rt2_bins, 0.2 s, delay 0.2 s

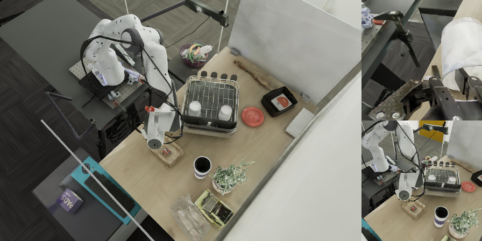R 413 -13 250, -53 61 -59, 85 43 -31, 28. Camera 999 -508 1687, -29 34 -90, 76 65 1

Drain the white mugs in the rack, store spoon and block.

0 135 117 135 129 125 133 175
